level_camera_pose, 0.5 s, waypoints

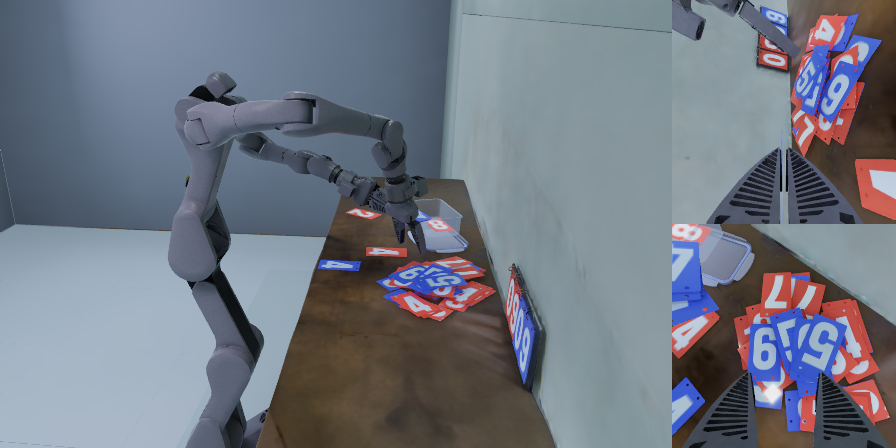R 233 684 1687, 25 94 23, 59 4 -81, 85. L 209 655 1920, 80 36 -47, -39 92 5, 6. Camera 830, 0 34 94, 100 0 0
R558671672525594523559504419085 L552664730580536453461592505006

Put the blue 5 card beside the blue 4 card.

R581689666535593514519507402085 L574657759571568482430572497001
